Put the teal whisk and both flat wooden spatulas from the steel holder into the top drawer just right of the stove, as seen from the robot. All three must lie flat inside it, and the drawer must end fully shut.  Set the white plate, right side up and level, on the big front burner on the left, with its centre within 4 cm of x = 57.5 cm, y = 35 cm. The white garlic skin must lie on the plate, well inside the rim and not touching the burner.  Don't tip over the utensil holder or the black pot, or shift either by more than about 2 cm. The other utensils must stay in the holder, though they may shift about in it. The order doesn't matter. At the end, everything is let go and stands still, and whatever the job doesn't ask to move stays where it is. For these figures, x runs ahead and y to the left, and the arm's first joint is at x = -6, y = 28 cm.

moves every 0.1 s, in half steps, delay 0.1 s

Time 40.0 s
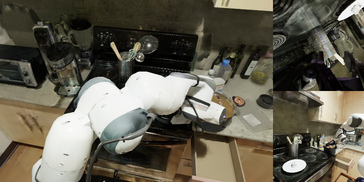C544 R527671423441540570421454459041e479588318

R392442623510474457500
R389442620512476457500
R389442617512478457500
R387440616514480458506
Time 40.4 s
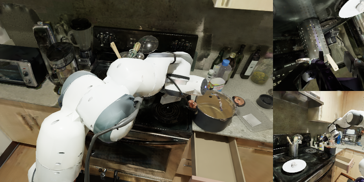C544 R514662442442546567419470450041e472586321

R387440616514484458506
R385440615516486458505
R384440612518488459500
R384442608518490459500
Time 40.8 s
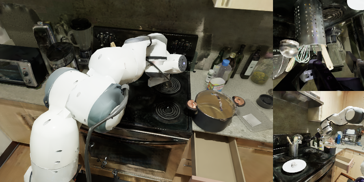C544 R495651464448551569418492444047e463584325

R387444603518492462500
R397450592517494464500
R406454581517494468500
R423464565515496472500
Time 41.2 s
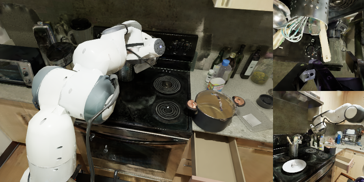C544 R478641480456552573418511444048e457583328

R436472554512496477500
R456484540509496480505
R468492530507496483505
R480500521502494488500
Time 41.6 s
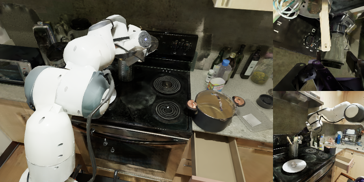C544 R471636486461551577419520445053e454583329

R488506514500494491500
R493510510499494493500
R493512510499496493500
R493514508499496493500
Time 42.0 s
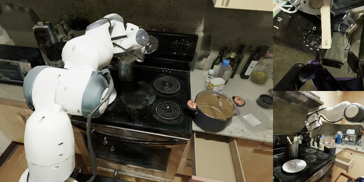C544 R470635487462551577419522445053e454583329

R492512507499494493500
R491510509500496496500
R492506507
R495502504
